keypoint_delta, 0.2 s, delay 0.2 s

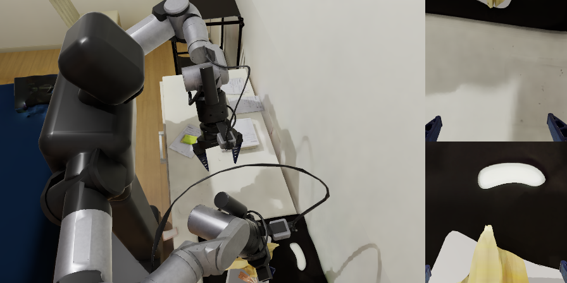R 153 812 228, 55 83 11, 20 0 -98, 103. L 26 732 462, 17 85 -51, -95 0 -32, 87. Camera 879, 0 80 60, 100 0 0

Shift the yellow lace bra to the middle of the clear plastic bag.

R492444498494503504495503495 L500500500496500499504500502
